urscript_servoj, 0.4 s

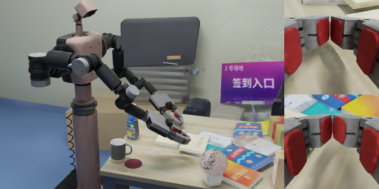R joints -2 88 90 41 -84 -28 67, 697 -165 124, 71 44 -56, 47 -88 -10, 12. L joints -83 -72 135 -99 28 24 -49, 574 185 38, 75 -45 -48, -47 -88 10, 12. Camera 993 -1679 931, -32 88 -34, 94 34 0
servoj([-0.0264, 1.5274, 1.5752, 0.7159, -1.4596, -0.4930, 1.1729]) # right
rq_move(226) # right
servoj([-1.4404, -1.2523, 2.3644, -1.7198, 0.4883, 0.4129, -0.8492]) # left
rq_move(226) # left

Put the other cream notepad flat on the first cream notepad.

servoj([-1.4444, -1.2585, 2.3764, -1.6983, 0.5260, 0.4007, -0.8863]) # left
